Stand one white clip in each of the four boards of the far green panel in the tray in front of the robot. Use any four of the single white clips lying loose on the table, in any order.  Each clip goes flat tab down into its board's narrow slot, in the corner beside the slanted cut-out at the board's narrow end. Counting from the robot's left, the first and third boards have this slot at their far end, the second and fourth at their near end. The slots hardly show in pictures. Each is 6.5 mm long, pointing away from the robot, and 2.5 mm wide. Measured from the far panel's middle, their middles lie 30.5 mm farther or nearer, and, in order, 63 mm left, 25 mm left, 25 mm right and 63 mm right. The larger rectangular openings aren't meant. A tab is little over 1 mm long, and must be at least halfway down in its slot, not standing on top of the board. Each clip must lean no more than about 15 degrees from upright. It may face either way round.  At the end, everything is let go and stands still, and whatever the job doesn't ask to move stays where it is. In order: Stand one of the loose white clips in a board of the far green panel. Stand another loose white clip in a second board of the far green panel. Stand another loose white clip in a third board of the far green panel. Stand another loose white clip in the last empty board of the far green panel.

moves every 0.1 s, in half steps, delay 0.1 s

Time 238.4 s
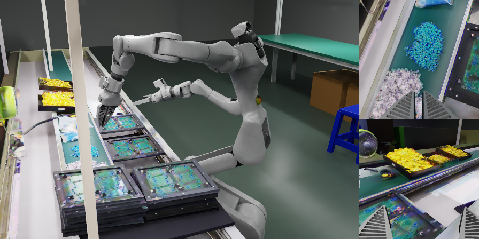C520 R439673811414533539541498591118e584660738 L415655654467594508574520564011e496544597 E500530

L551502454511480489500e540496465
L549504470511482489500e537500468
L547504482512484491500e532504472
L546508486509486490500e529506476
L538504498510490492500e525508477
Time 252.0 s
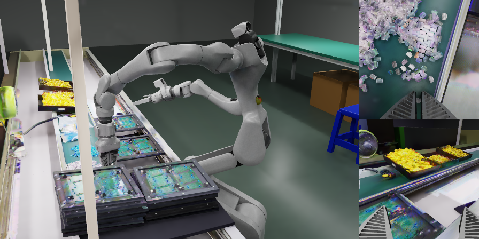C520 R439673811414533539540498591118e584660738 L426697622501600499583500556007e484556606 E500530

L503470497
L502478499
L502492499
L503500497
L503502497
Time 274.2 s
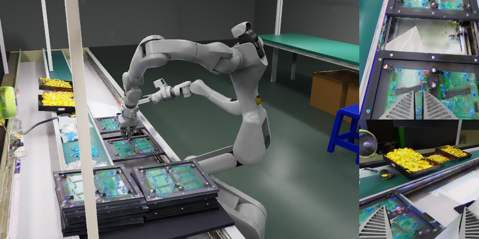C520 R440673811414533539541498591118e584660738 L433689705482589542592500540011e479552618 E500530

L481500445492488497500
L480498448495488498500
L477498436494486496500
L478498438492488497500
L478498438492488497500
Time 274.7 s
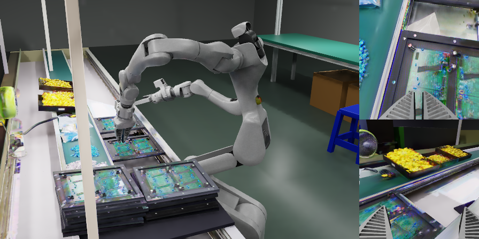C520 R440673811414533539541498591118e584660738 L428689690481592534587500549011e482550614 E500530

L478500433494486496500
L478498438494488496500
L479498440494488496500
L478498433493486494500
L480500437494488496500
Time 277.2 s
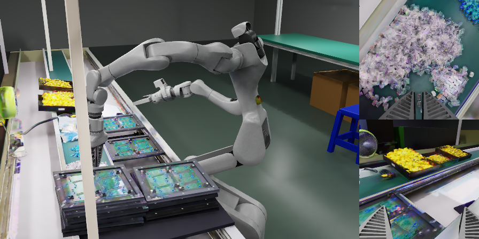C520 R440673811414533539541498591118e584660738 L409693628492599507557499582011e479555616 E500530

L498508501
L496510501
L497512503
L497512503
L497512503
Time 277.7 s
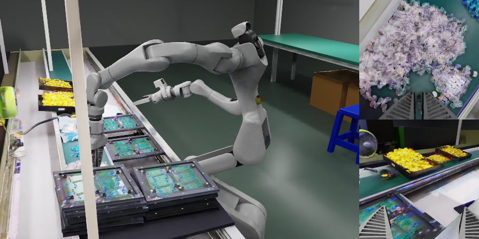C520 R440673811414533539541498591118e584660738 L409696628492600507557499582011e478557616 E500530

L497508503
L495502504
L495500504
L497500503
L497502503
L497502503
L497500503
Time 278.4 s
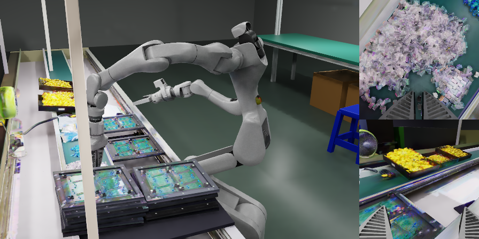C520 R440673811414533539541498591118e584660738 L409697628492599507557499582011e478557616 E500530

hold
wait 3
L502504499
L501508497
L504508499
L503506497
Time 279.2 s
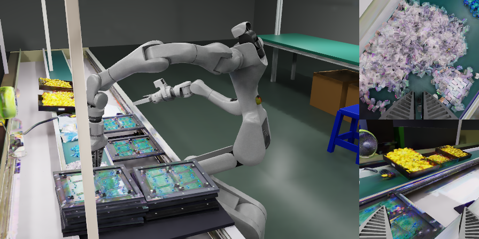C520 R440673811414533539541498591118e584660738 L409697628492599506557499582011e478558616 E500530

L501504497
L502504499
L502504499
L502504499
L502504499
L502504499
hold
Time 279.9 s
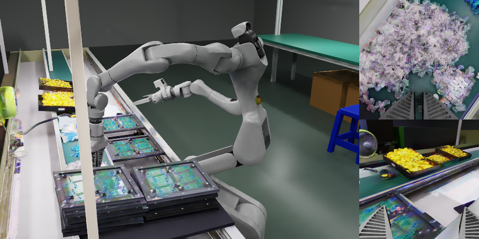C520 R440673811414533539541498591118e584660738 L409698628492599507557499582011e478558616 E500530

hold
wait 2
L500502500500500500489
L500502500500500500489
hold
hold
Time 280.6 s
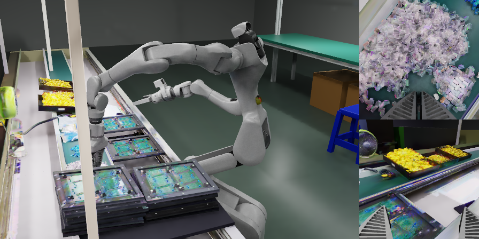C520 R440673811414533539541498591118e584660738 L409698628492599507557499582005e478558616 E500530

hold
L500494500
L500488500
L500476500
L499468498
L499478496
L501490497
L503498497
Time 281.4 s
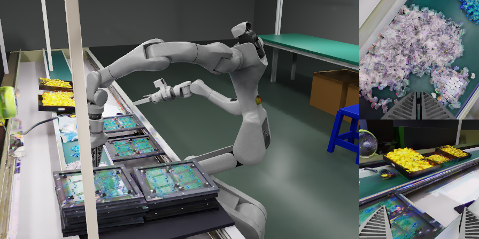C520 R440673811414533539541498591118e584660738 L409694628492599507557499582005e479556615 E500530

L500498496
L500498496
L502500495
hold
hold
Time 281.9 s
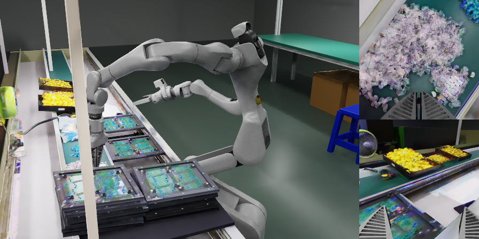C520 R440673811414533539541498591118e584660738 L409693628492599507557499582005e479555615 E500530

hold
L504486511500496500496
L507472523500494500496
L511476549501494502496
L516490567501494502496
L515498550
L515500548500496500496
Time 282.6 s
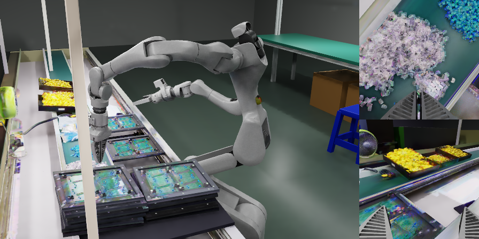C520 R440673811414533539541498591118e584660738 L412690638491599506553499585005e480552615 E500530

L520502563500494500496
L519502559
L517502560500496500496
L516500569
L513500561500496500496
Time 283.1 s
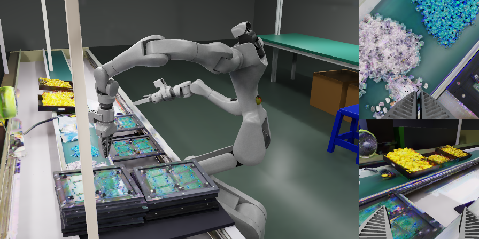C520 R440673811414533539541498591118e584660738 L417690652491599506549499587005e479551619 E500530

L515502561
L518502568498496501496
L516502563501496502496
L515502561501496502496
L520502567500494500496
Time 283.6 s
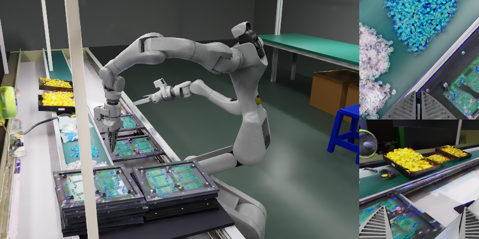C520 R440673811414533539541498591118e584660738 L422690666491599505545499589005e477550625 E500530

L516500563
L515502561500496500496
L520502567500494500496
L517502560
L515508550498498501496
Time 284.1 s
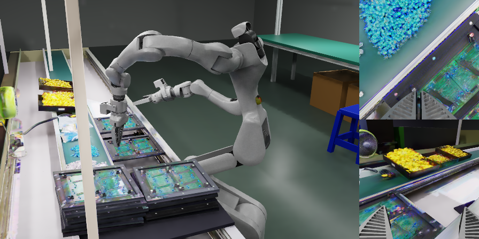C520 R440673811414533539541498591118e584660738 L426690682491599505541499591005e476550632 E500530

L513512544500496500496
L512512541
L511510532500496500496
L508508527
L505506517
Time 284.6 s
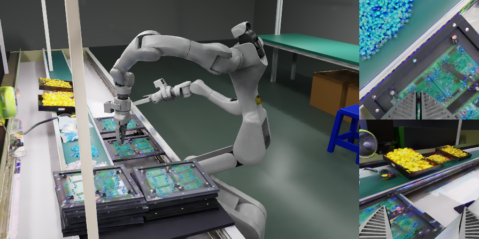C520 R440673811414533539541498591118e584660738 L429692690491599505538499592005e475551638 E500530

L503508514e494514496
L503508512501498502496e493516494
L504514505
L502512506500496500496
L502510506
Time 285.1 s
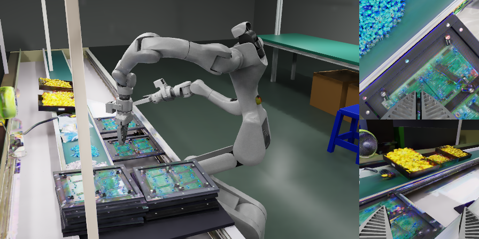C520 R440673811414533539541498591118e584660738 L430694692490599505538499593005e474553638 E500530

L502508510
L503508512500496500496
L501506508e495514498
L500502504e495512493
L502504499
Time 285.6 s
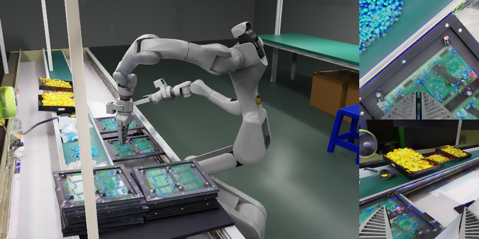C520 R440673811414533539541498591118e584660738 L430695694490599505536499593005e473554639 E500530

hold
hold
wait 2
L498516501
L498532501
L499526503
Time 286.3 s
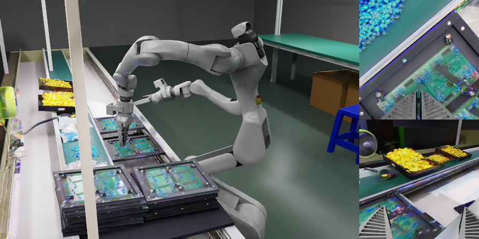C520 R440673811414533539541498591118e584660738 L430698693490599504536500593005e473556638 E500530

L501514502
L499506503
L499506503
L499508503
L499506503
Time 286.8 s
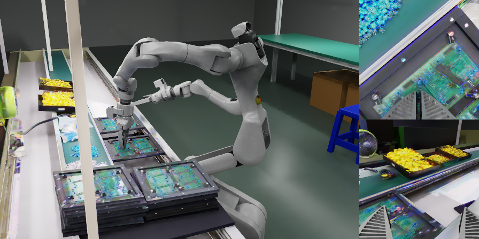C520 R440673811414533539541498591118e584660738 L430700693490599504536500593005e472558639 E500530

L499504503
L497502503500500500514
L497502503500500500513
L501500502500500500511e498508494
Le499506492
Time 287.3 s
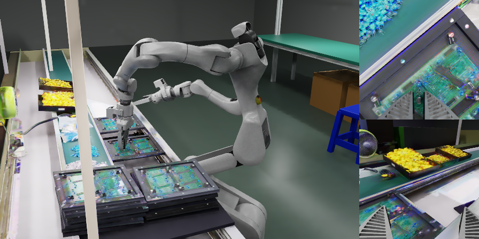C520 R440673811414533539541498591118e584660738 L430700694490599505536499593016e472558640 E500530

L502502495
L500502496
L499494498497502493500
L498488501494500485500
L502490506497500486500
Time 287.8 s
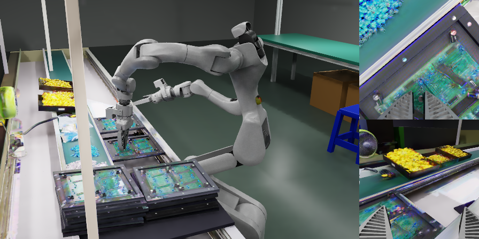C520 R440673811414533539541498591118e584660738 L430699693495600502535500594016e472559641 E500530

L507496502497502493500
L512496502
L510496503499500496500
L505496502499544496500
L501498502499590498500
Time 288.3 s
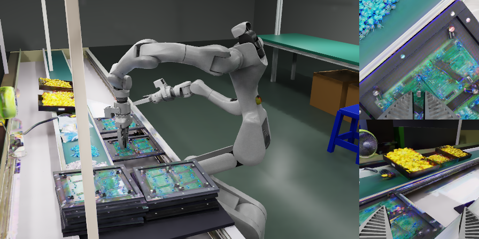C520 R440673811414533539541498591118e584660738 L430698693498600501547500588016e472560645 E500530

L512500502499606496500
L513502499499614496500
L514502499499628496500
L514498499497644497500e512462508
L513492499497660497500e514452509
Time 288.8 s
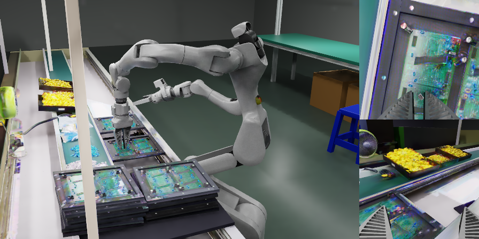C520 R440673811414533539541498591118e584660738 L430700693498600502592501538016e472559648 E500530

L520488501494674496500e516450507
L526488501491638495500e513462512
L532488505492594495500e508474516
L531490509492544495500
L510494515497512499500
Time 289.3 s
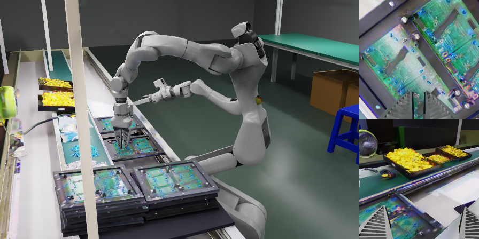C520 R440673811414533539541498591118e584660738 L433698693500600498594499465017e474553650 E500530

L501502513
L499506509
L501506508
L501504508
L499500509
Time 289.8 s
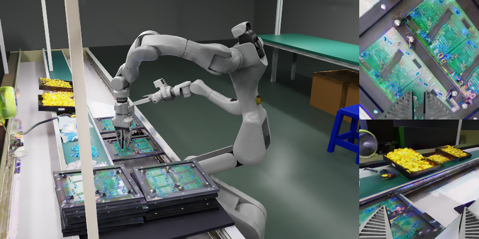C520 R440673811414533539541498591118e584660738 L433699693500600497593499464017e474553652 E500530

L499500509
L499500509
L499500509
L498500507
L500500504
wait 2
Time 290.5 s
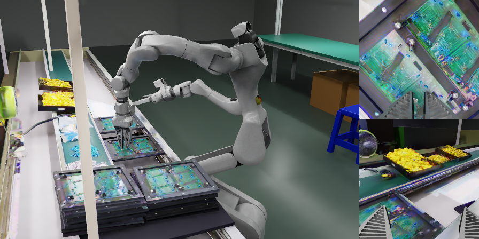C520 R440673811414533539541498591118e584660738 L433699694500600498593499464017e474553652 E500530

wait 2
L496502501500510500500
L494502500500520500500
L496502495499522498500
L494500496499524498500
L495502498500514500500
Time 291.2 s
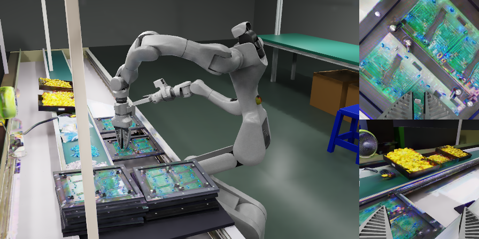C520 R440673811414533539541498591118e584660738 L432700695500600499587500450017e474554652 E500530

L499504498
L499504496
L499504496
L500504496
L499504496
L499504496
L500506496
L499506496
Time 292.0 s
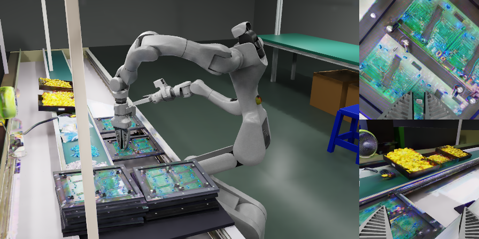C520 R440673811414533539541498591118e584660738 L431700695500600499586500449017e474554652 E500530

L499504498
L499502498498500501483
L499502498498500501483
L499502498498500501494
L499502498500500500494
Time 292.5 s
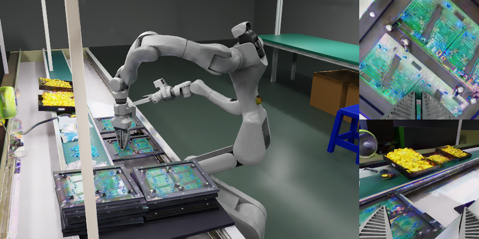C520 R440673811414533539541498591118e584660738 L431701695499600499586500449007e474554652 E500530

L499502498500500500494
L499496498
L500490500
L500476500501500497494
L500464500
L498474501504466499494
L501490502502434499494
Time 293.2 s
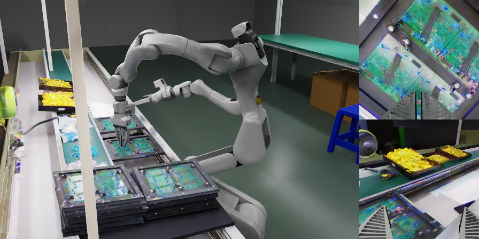C520 R440673811414533539541498591118e584660738 L432696695501600500590499456007e474553651 E500530

L497498497500420500494
L499502492498420501494
L498504490497420499494
L500504489497420499494
L500506489497452499494
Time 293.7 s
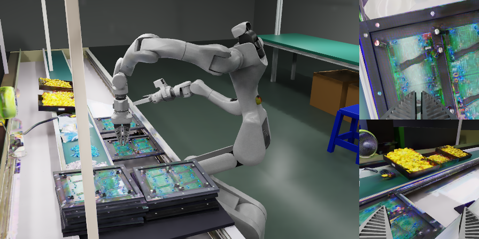C520 R440673811414533539541498591118e584660738 L431695696500600501596500526007e474555650 E500530

L501506487497486499494e500502504
Le503494507
L497494508
L499496509
L500498506
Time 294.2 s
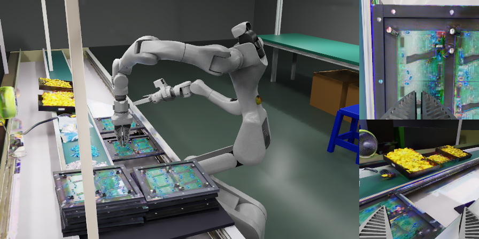C520 R440673811414533539541498591118e584660738 L431696694500600500595500532007e473557650 E500530

L500498504
L500498504
L500498504
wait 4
L497502508515500505494
L494500513527500509494
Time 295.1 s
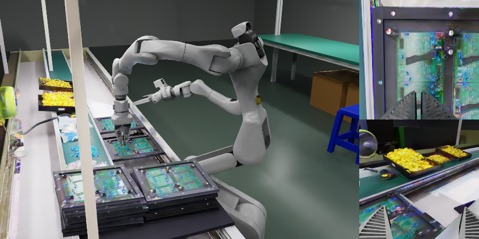C520 R440673811414533539541498591118e584660738 L431696696499600504595500531007e473557645 E500530

L495498510534498510494
L492498512535498512494
L493502509535498512494
L495502509534498510494
L497502508536498510494
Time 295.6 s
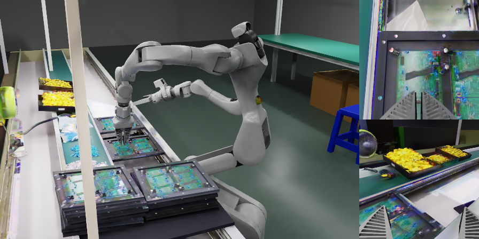C520 R440673811414533539541498591118e584660738 L429695700489594533595500531007e476560621 E500530

L497502510536498510494
L501506508536498510494
L502506510534498510494
L503508507533498508494
L504510509533500508494
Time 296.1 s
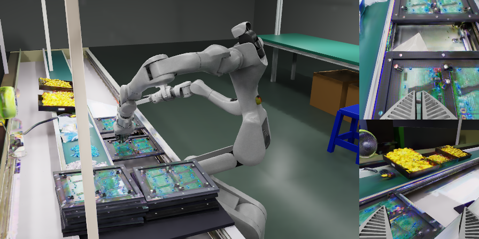C520 R440673811414533539541498591118e584660738 L427694705479577560595501532007e482570603 E500530

L505512507533500508494
L504514505533500508494
L503516503533500508494e495550504
L505518502533500508494e487556520
L502512516532500511494
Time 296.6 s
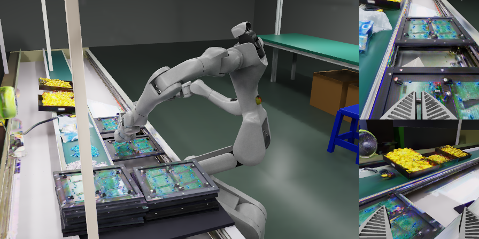C520 R440673811414533539541498591118e584660738 L426694708472553580595501532007e484584601 E500530

L504518522532502509494
L505526524533502508494
L509530522532502509494
L520532513517502504494
L523530504
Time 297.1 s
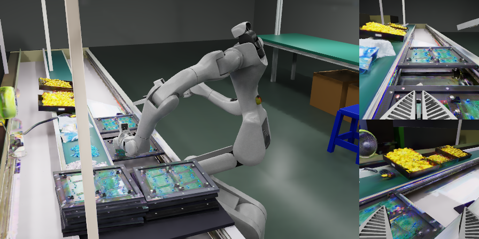C520 R440673811414533539541498591118e584660738 L424696713468527591594501533007e480601610 E500530

L511516500
L504510499
L504510500
L504508500
L504506500
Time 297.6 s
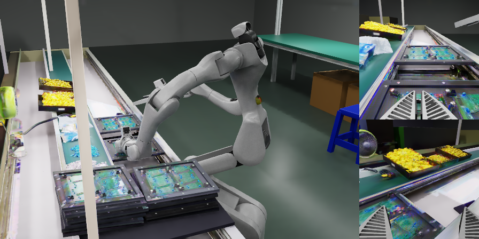C520 R440673811414533539541498591118e584660738 L425698713468527591594501533007e481605612 E500530

L504504499499502498514
L504504499499502498511
L501504497500500500509
L499504498
hold
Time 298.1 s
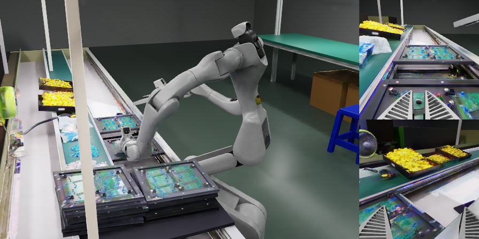C520 R440673811414533539541498591118e584660738 L425698713469527591595501532017e480603612 E500530

hold
L499496503485500495500
L499492503472500489500
L494488502465500488500
L492490501464500490500
